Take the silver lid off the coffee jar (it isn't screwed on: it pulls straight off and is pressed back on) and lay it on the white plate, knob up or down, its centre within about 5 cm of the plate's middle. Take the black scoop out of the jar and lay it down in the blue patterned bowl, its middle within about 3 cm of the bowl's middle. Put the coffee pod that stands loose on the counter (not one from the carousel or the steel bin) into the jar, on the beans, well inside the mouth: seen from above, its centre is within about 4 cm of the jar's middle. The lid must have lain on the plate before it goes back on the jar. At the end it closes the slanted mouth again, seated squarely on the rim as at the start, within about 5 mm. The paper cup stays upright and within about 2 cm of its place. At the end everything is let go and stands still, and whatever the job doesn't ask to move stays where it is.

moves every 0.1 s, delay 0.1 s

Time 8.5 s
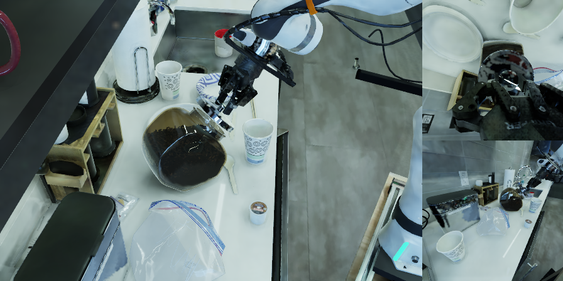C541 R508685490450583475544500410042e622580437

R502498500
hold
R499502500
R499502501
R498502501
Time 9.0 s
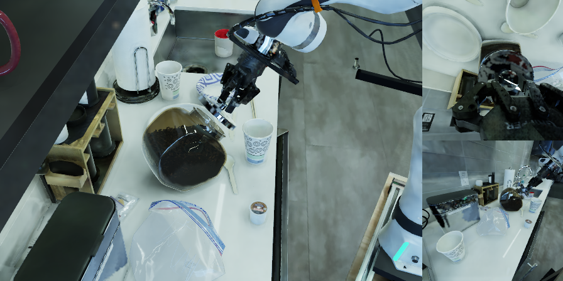C541 R509684490450583475544499410042e624580437

R498502501
R498502501
R498502501
R498502501
R498502501
R505498514504499494490
R513493527507498489490
R515490532508498487490
R514490540507498487490
R512494546507499488490
R511499551507499487490
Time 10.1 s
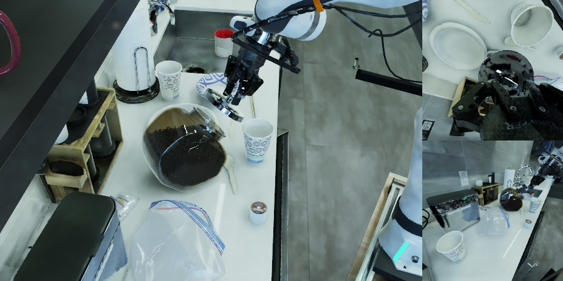C541 R514681499462590481547501412042e622580437

R507502543506499489490
R500507543506499488490
R494511544506498487490
R490515549507498486490
R490513542506498488490
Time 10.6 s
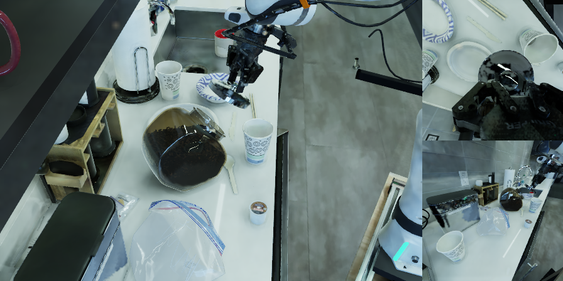C541 R516683513474596488549502413042e611582439

R482518539506498488490
R476522535506497488490
R470525535507497487490
R474521529506497489490
R469524524506498489490
